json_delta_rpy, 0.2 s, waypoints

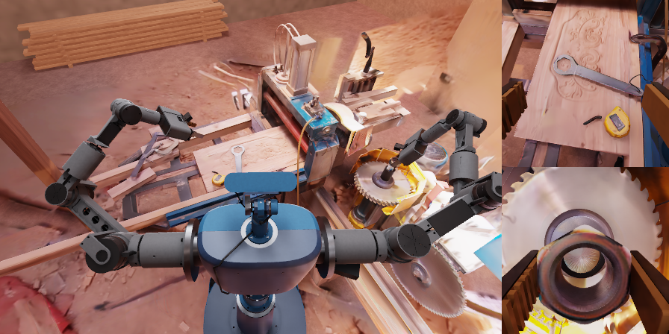R 441 -607 130, 20 22 -96, 82 -58 4, 41. L 481 219 282, 36 -67 -65, -88 -48 0, 65. Camera -321 27 992, 65 -1 -76, -2 -100 0

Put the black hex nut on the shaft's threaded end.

{"right": {"position": {"x": 2.1, "y": 4.0, "z": -6.0}, "rotation": {"roll": -0.1, "pitch": -0.1, "yaw": 0.5}, "grip": 0.00}, "left": {"position": {"x": -0.1, "y": -2.5, "z": -1.2}, "rotation": {"roll": 0.1, "pitch": 0.0, "yaw": -0.2}, "grip": 0.97}}
